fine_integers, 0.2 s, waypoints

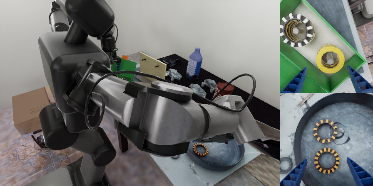R 341 -430 68, 21 37 -91, 87 -50 -1, 75. L 245 266 80, -7 -19 -98, -94 35 0, 75. Camera -111 -650 659, 42 67 -62, 84 -54 0
34134,-42961,6842,-24836,-14307,-5473,7523,24515,26574,7996,16970,-24336,1743,7456

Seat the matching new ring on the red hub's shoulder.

34147,-42965,6824,-24845,-14294,-5469,7606,24583,28426,7713,17110,-24249,1753,7384
